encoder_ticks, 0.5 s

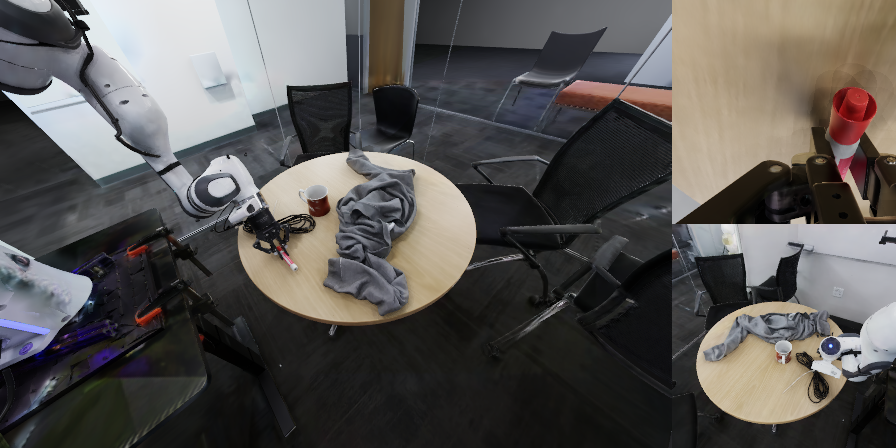R joints 54 72 -31 -124 15 170 111, 434 -26 17, 0 -55 -84, 100 1 0, 17. Camera 341 -501 589, 39 57 -72, 76 -64 -10
2668,2866,1691,639,2222,3980,3307,17

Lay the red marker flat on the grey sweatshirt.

2668,2866,1691,639,2222,3980,3307,38
